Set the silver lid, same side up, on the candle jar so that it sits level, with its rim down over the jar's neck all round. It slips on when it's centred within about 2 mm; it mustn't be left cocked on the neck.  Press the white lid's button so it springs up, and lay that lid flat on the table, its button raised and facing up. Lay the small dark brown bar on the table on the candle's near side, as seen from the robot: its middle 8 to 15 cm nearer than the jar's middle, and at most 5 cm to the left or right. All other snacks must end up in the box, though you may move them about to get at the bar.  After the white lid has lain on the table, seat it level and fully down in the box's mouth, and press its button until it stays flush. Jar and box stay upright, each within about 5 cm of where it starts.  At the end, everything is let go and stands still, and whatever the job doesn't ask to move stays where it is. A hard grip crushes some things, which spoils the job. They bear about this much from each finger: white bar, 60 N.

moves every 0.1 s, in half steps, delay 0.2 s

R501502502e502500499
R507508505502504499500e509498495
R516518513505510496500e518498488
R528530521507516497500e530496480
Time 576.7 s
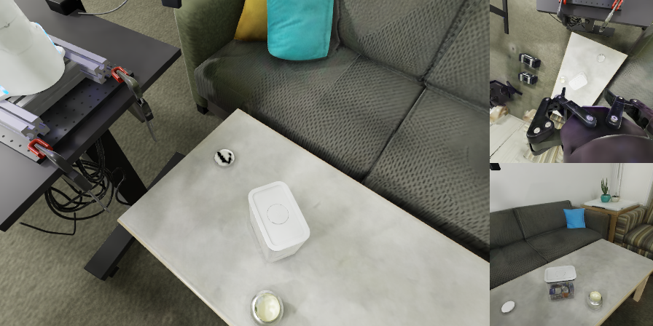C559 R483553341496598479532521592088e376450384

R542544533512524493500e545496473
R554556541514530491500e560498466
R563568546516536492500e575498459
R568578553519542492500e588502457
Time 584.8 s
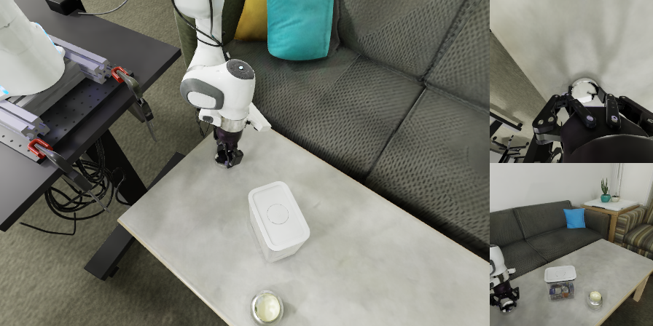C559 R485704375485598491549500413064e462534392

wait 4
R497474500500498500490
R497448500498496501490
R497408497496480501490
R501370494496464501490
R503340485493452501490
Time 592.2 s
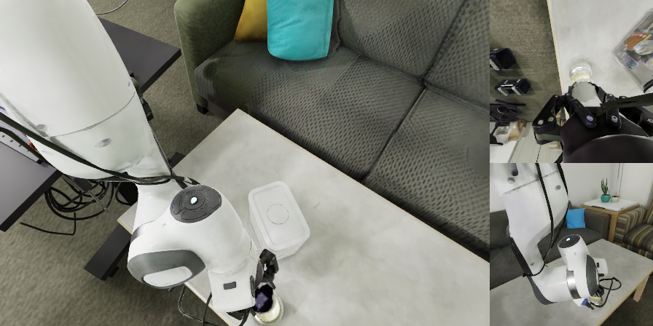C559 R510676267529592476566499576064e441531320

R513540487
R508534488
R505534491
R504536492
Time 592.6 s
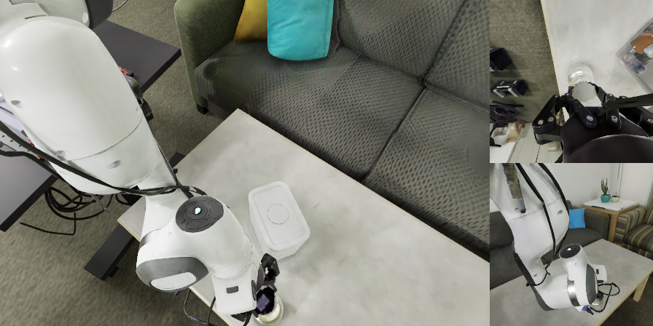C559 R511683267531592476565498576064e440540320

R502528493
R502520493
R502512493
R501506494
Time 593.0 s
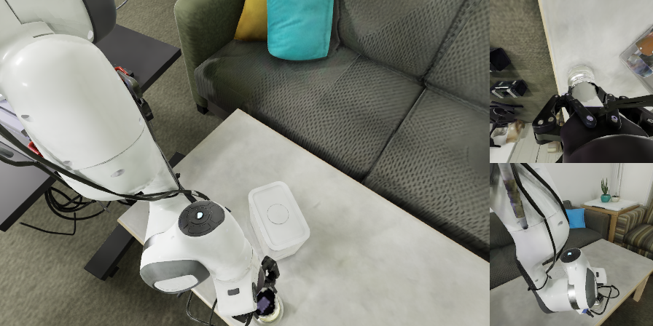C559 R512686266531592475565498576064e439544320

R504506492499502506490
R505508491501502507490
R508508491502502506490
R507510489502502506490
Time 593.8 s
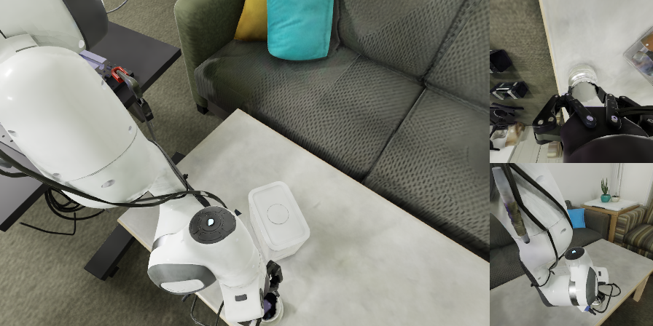C559 R513688265528593476566500575064e437546318

R498518501517500517490
R498522504517500517490
R499520506511500514490
R502516506506500508490
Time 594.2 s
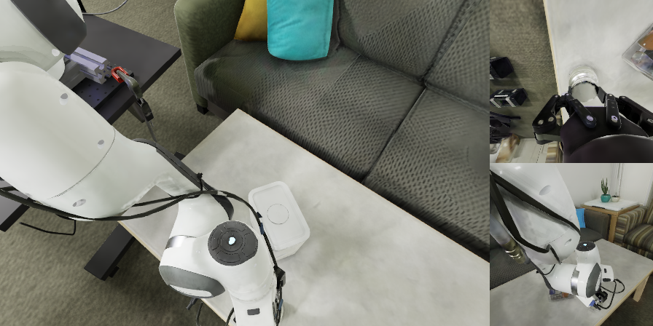C559 R513689264519597484566500575064e431547314

R502512506
R501510507
R496510508
R496510508
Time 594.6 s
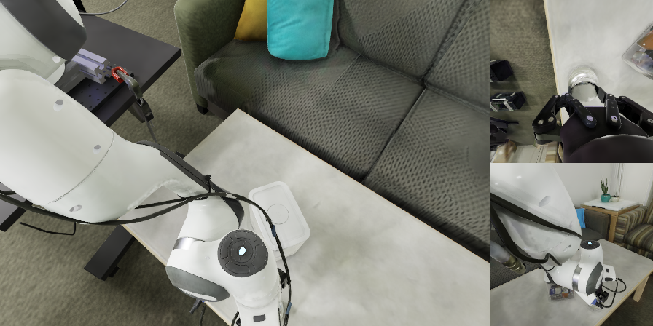C559 R513690264515598488566499575064e431550314

R496510508
R496510508
R496510508
R496510508
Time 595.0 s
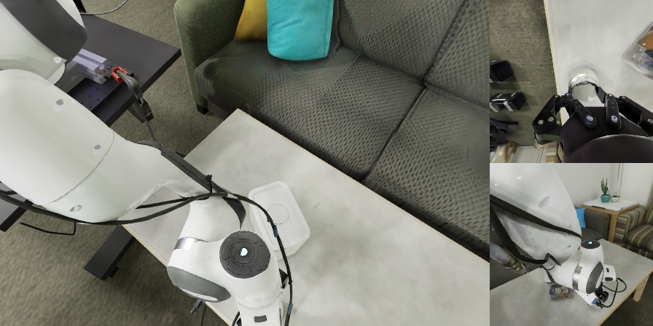C559 R513690264514598488566500575064e431550314

R496510508
R496510508501500502514
R496510508501500502514
R496510508501500502514
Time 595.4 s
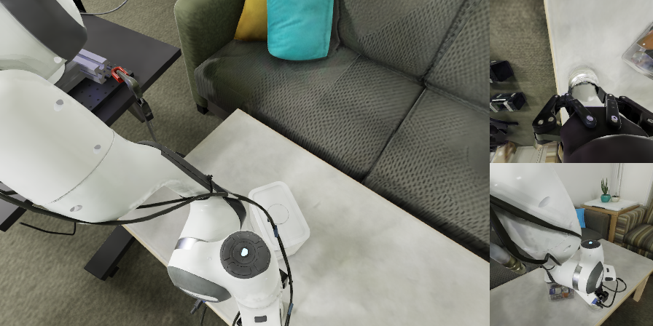C559 R513691264514598488566500575064e431551314

R499506506500500503508
R504498499
R506490495
R506490495
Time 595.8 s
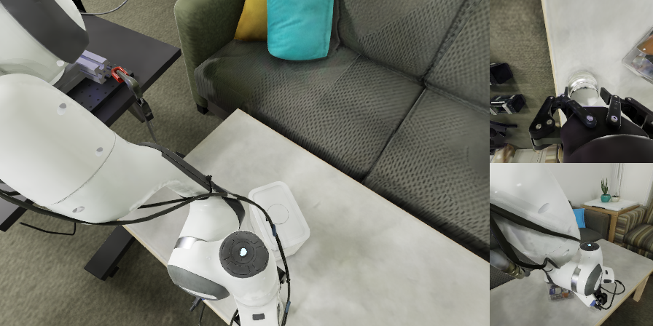C559 R512693265513599490566499575078e431552314

R502492496
R499494498
R496496498
R494496499
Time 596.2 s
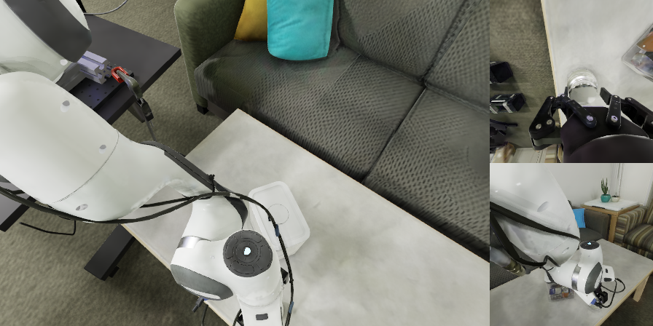C559 R513692265513599489566500575078e431552315

R496478501
R496458501
R496440501
R492428506501498502500
R487408513503484503490
R482394519503472507490
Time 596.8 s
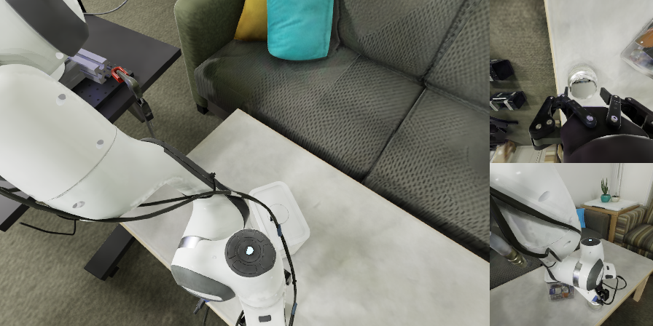C559 R515688263513598488565501576078e431548314

R478378533505458509483
R479368548506450511490
R480368568507444512483
R478372584506442513490
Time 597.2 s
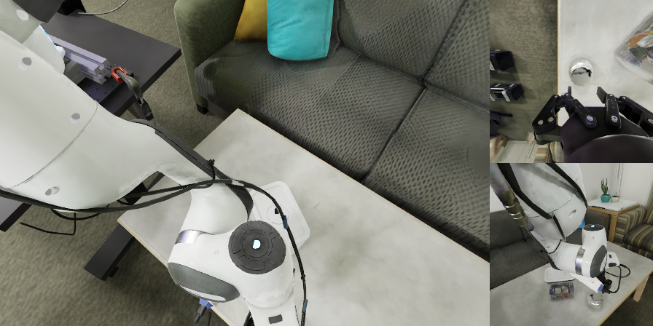C559 R516675263513599489555502583061e431536312

R479388604504440512483
R481402619502440512490
R480426622502444512483
R479444617500448510490
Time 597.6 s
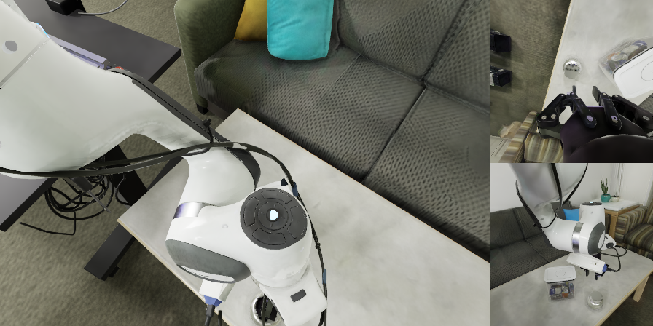C559 R517660271510599495534502594045e428522310

R481458598501456507493
R483468591499458506489
R489472591498456507489
R491474584497460505493
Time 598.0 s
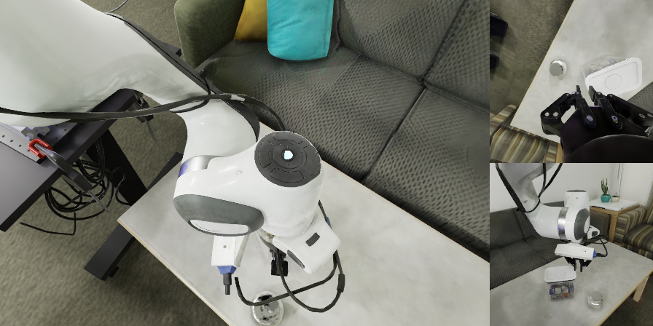C559 R517651289506600499508500600026e428511313

R495480589497458505491
R497486588497458505491
R497490579498460504491
R497506559497466503495
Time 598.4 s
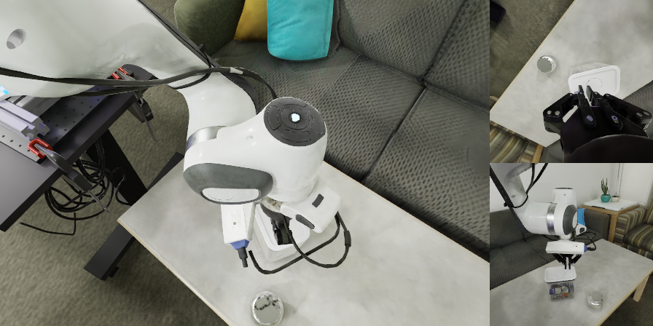C559 R517650302502600501489499599011e430508315

R497518538497472503495
R496526524496476501500
R500526513497482500500
R502528506497488497500
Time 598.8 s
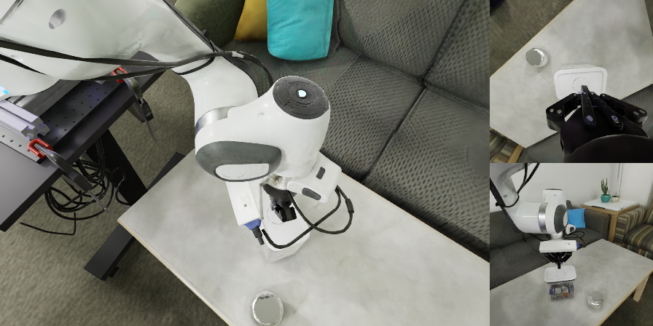C559 R517652312499600501474498597001e432507317

R506528501497492497500
R510526497498492494498
R516526495498494494498
R520526496497494493498
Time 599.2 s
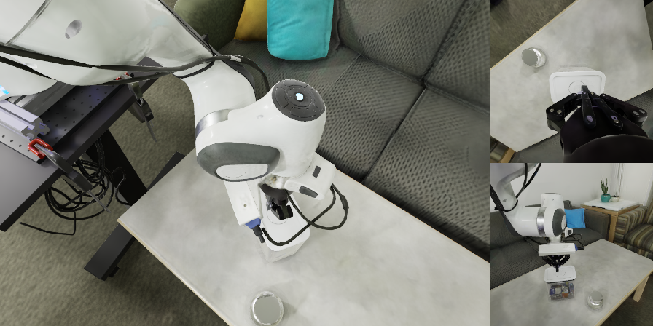C559 R515655313497600502470498595001e434509317

R522526495497494493498
R523524497497494493498
R523518497498496491498
R523512497498496491498
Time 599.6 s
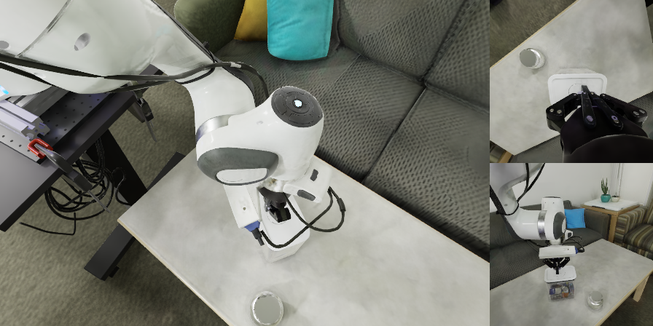C559 R514658313496600501469497595001e434511317

R523508497498496491498
R522506495498496491498
R522506498498496491498
R517506499498496491498
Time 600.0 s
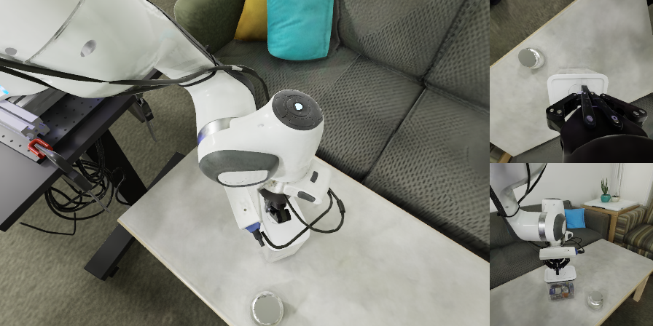C559 R514659313496600501469497595001e435512317

R513506500499498496498
R506504501
hold
hold
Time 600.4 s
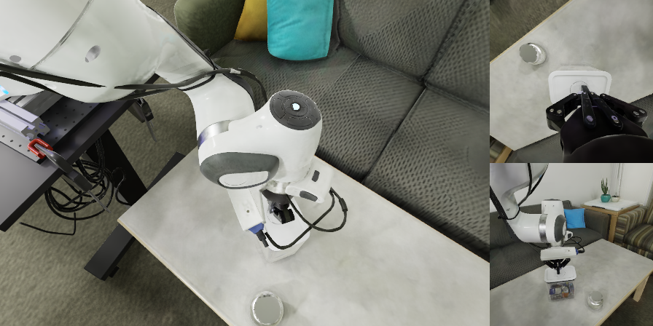C559 R517660313499600501467499594001e435513317

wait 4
R511498494
R524498488500498500498
R524508488
R515520493
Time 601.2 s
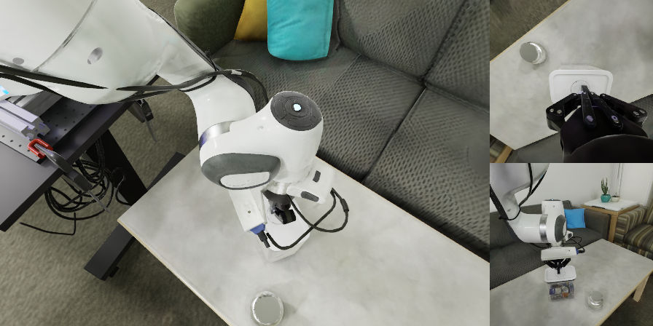C559 R518660312500600500467500594001e435514317

R504530499
R497536500
R494536499
R494532499
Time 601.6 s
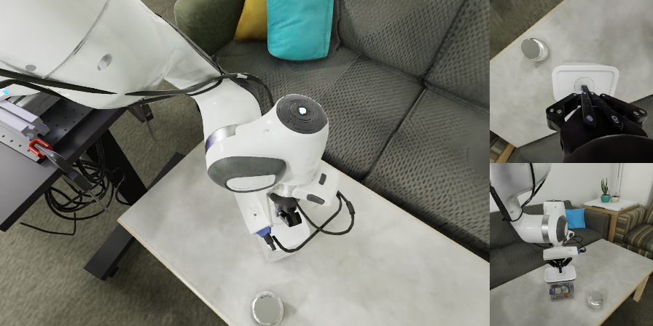C559 R521662311501600500467501595001e436516317

R494534499
R494540499
R493548501
R491556502
R491556502
R491554502
R491530502
R493504501
R493482501
